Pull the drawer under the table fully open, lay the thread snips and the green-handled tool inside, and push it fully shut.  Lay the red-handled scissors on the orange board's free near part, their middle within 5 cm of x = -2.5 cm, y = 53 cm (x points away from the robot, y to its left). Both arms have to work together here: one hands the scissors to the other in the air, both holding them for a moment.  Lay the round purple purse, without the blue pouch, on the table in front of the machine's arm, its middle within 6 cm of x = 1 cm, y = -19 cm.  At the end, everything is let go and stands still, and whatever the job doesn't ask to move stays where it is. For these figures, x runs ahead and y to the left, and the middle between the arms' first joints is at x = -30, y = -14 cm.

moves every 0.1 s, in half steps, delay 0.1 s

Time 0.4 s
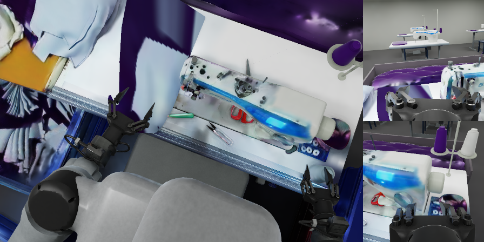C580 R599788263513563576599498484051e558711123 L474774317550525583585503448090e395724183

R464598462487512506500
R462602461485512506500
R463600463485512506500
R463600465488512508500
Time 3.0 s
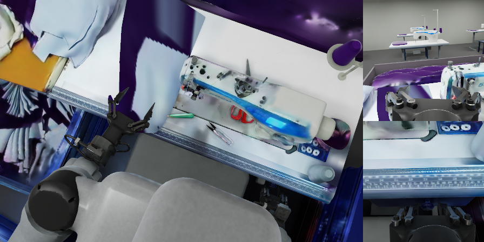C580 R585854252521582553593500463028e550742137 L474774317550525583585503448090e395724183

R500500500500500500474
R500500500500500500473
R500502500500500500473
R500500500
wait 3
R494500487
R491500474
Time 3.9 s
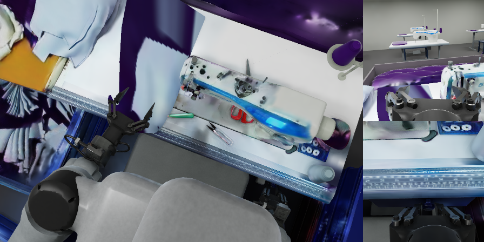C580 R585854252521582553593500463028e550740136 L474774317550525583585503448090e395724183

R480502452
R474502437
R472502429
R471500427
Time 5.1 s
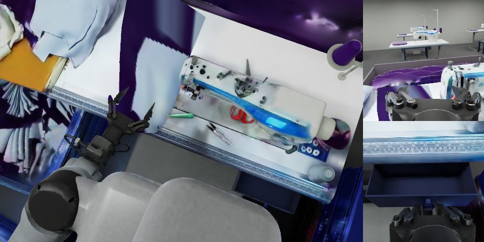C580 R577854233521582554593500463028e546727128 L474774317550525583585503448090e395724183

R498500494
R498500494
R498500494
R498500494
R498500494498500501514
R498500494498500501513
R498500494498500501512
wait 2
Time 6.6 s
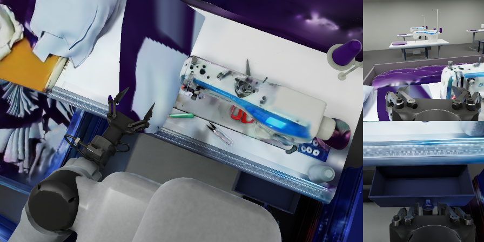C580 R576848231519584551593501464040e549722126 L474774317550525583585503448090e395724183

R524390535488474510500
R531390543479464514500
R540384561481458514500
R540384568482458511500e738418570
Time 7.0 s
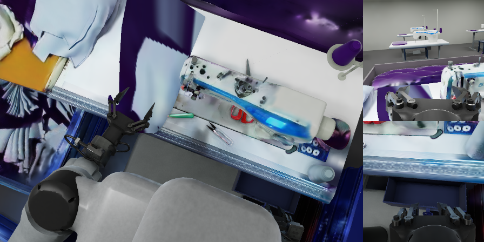C580 R579828237499591541598509483040e570711129 L474774317550525583585503448090e395724183

R524402576485454506494e777382622
R492424575482442503494e764370669
R454456588489438499500
R429486595496438493500
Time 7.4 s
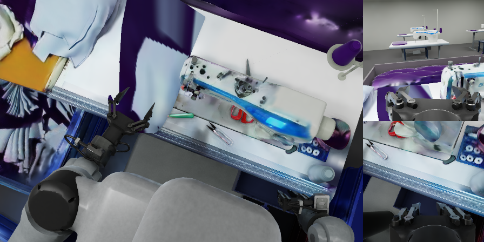C580 R578813254484594529598512516035e612695157 L474774317550525583585503448090e395724183

R415510588502446491500e624468719
R412522587507452490500
R402534573506454490500
R401536569505454488500e527482758
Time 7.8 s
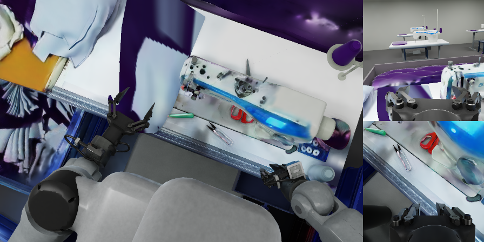C580 R562817271482594529590504544035e628691199 L474774317550525583585503448090e395724183

R402534573507454488500e495492749
R408534573509452487500
R411532575509456489500
R412530572507460490500
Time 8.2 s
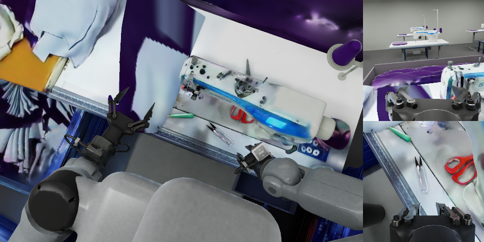C580 R548822284481594529575495566035e627691233 L474774317550525583585503448090e395724183

R431522557506470492500e445506623
R449516541505478496500e451496593
R478510519501488498500
R496504509
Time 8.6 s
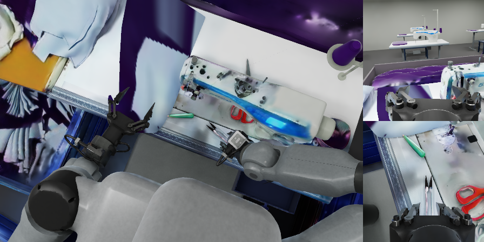C580 R537825292480593529564490576035e619693251 L474774317550525583585503448090e395724183

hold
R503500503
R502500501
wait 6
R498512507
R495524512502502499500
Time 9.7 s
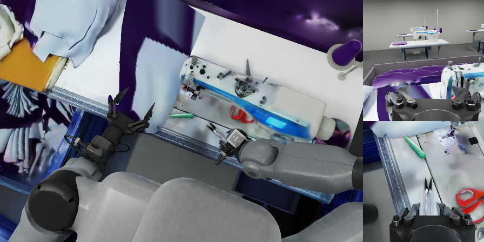C580 R538826293480594529564490576035e618693254 L474774317550525583585503448090e395724183

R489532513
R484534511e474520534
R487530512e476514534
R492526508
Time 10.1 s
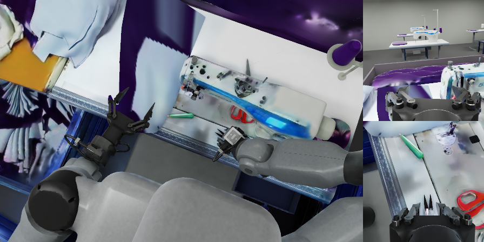C580 R536832296481593530564489576035e615697258 L474774317550525583585503448090e395724183

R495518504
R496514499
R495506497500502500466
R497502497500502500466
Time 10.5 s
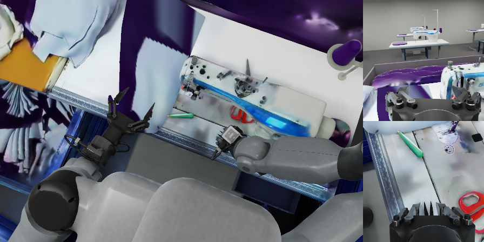C580 R536835296481594530565489575015e613698260 L474774317550525583585503448090e395724183

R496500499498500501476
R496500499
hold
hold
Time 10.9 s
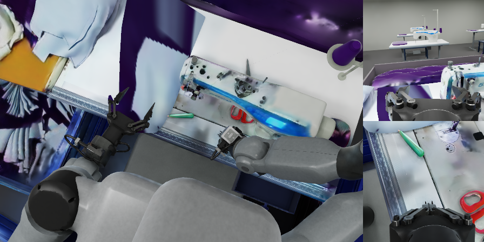C580 R535835296481594529565489576000e613698260 L474774317550525583585503448090e395724183

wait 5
R503488497
R507478494
R516474483500500500533
R528478473500498500533
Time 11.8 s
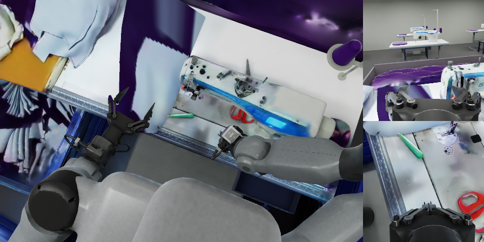C580 R536831295481594530565489575005e615695258 L474774317550525583585503448090e395724183

R542484463500496500528
R551488459500496500509
R544494463
R534496472
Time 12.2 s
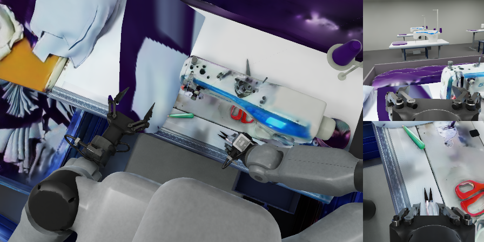C580 R545829288480594529562489577033e619691251 L474774317550525583585503448090e395724183

R517496485
R506498492
hold
hold
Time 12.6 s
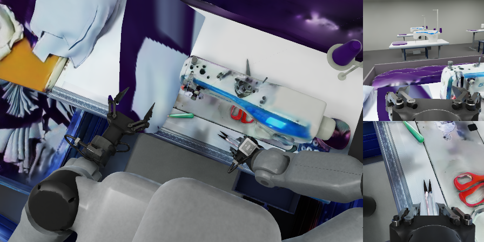C580 R546828287480594529563489577033e621689249 L474774317550525583585503448090e395724183

hold
R500506500504492499500
R501510504507486496500
R504518505507486494500
R502520506507486494500
R500524506503490497500
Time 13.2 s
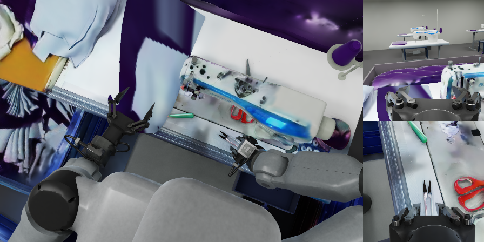C580 R546831288480592533554483582033e620690251 L474774317550525583585503448090e395724183

R495526505
R497522505
R496516501
R498508501500500500467
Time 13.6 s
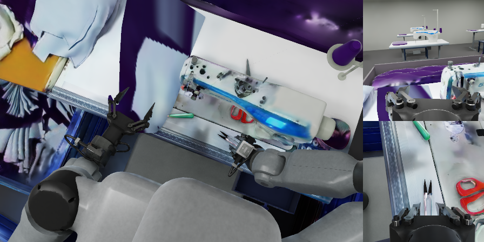C580 R546835289480592532553483583033e618693253 L474774317550525583585503448090e395724183

R498504501500500500467
R499502502500500500478
R500502500500500500495
hold
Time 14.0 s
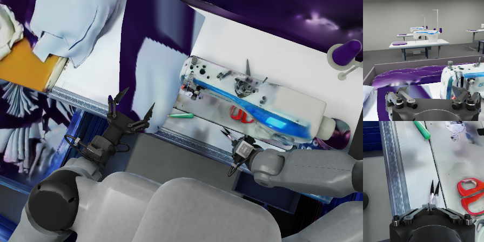C580 R546835289480592532553483583000e618693253 L474774317550525583585503448090e395724183

hold
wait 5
R501494502500500500534
R501490502499502498534
R501486502499502498528
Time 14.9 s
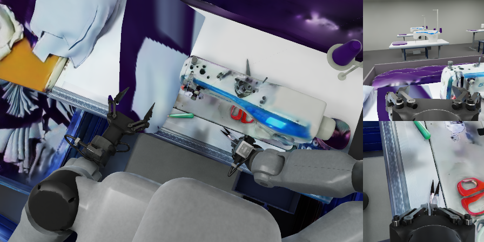C580 R546834289480593532553483583025e618693254 L474774317550525583585503448090e395724183

R499490504493508498510
R505496509486516496500
R500496516488516495500
R501498518490516494500
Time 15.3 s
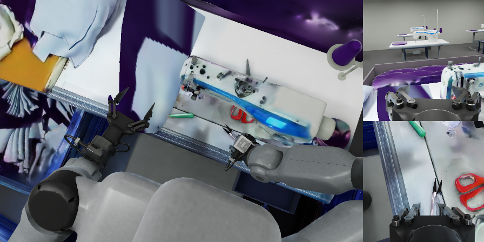C580 R547833290486595527560487579034e617692255 L474774317550525583585503448090e395724183

R501502512488518493500
R498502509493510496500e476488534
R495504505e476484532
R504510501
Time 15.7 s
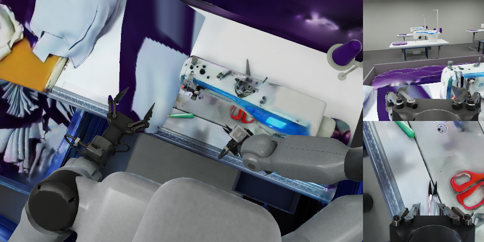C580 R546834292490597523566489574034e614693259 L474774317550525583585503448090e395724183

R504510501
R502508499
R501506496e488492516
R501506496e486490516
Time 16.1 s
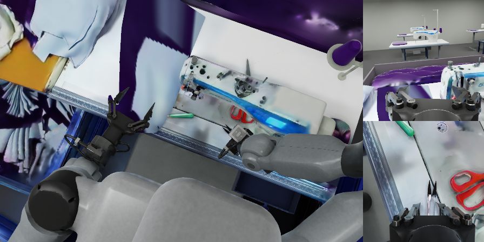C580 R547836292490597523566489574034e612692262 L474774317550525583585503448090e395724183

R504506499
R504506501
R500500500
hold
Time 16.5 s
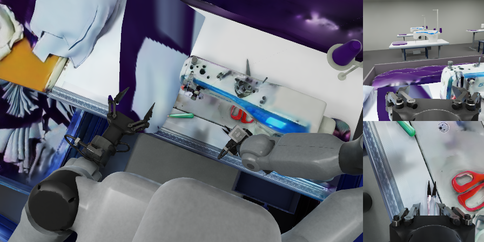C580 R546836292490597523566489575034e611691263 L474774317550525583585503448090e395724183

R500498500
hold
hold
R502498499
R502498499500500500466
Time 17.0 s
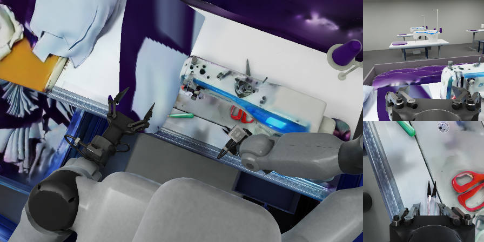C580 R546836292490597523566489575034e611691264 L474774317550525583585503448090e395724183

R502498499500500500466
R499498498500500500477
R499500498500500500491
R501500498500500500491
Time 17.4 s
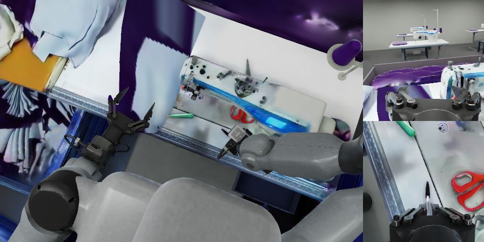C580 R546835292490597523566489575011e611691263 L474774317550525583585503448090e395724183

R502500499500500500491
hold
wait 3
R500484494
R502468485
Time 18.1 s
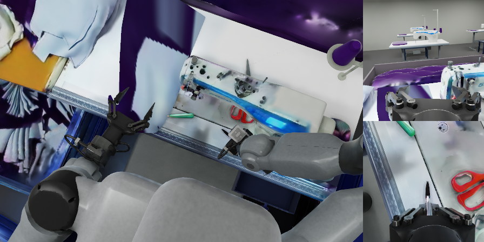C580 R546834291490597523566489575011e612688262 L474774317550525583585503448090e394723184

R511458472500498500491 Le476494517
R518456462498496501491 Le471492521
R538474442496492499491 L503500497
R553494429493488498491e518458468
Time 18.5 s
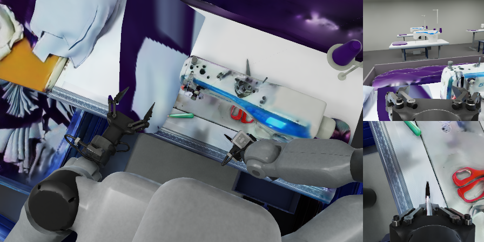C580 R550827284489597522562490578011e615683257 L474774317550525583585504448090e391723186

R567510413491486496491e516462468 L506512498497506503460
R571510412491482496491 L512524499494512508460
R574512407491482496491 L520546498488524518460e449516562
R574512407490484494491 L529560498484532523475e437526586
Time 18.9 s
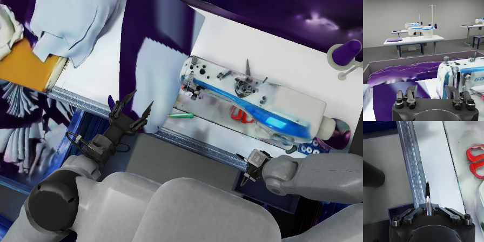C580 R564830265489598513550494586011e619676250 L477781316557536574578506437045e386726194

R573512405490484494491 L534568501480538526487
R569510406491484496491e522482452 L535572500480540526495
R570524416493486498491e526502445 L534572503481542528500
R567538427499490498491 L535576500479542529500
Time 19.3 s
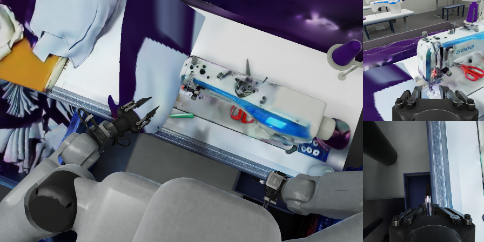C580 R575832249489599507539498592011e622675244 L484795314566555551558507419036e377732214

R559568452510494499491 L534574503481542528500
R548592464515496502491 L534576503481542528500
R541600474517500501491e528602438 L532578503481540528500
R534596480517502501491e523600435 L531578506481540528500
